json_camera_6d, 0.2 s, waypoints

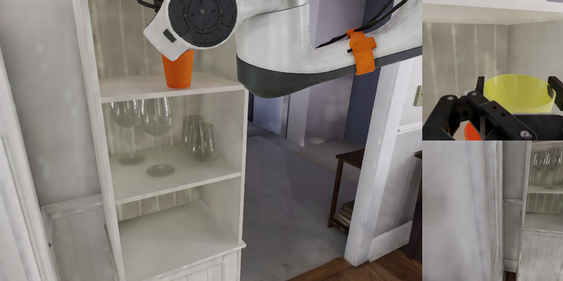R -38 -284 608, -10 -45 89, 100 -3 9, 76. Camera 631, 0 -94 -35
{"arm": {"position": [-0.038, -0.284, 0.608], "rotation": [0.011, -0.895, -0.446, 0.995, -0.034, 0.091], "gripper": 0.076}}

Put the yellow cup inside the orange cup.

{"arm": {"position": [-0.068, -0.295, 0.633], "rotation": [0.007, -0.897, -0.442, 0.993, -0.046, 0.108], "gripper": 0.036}}
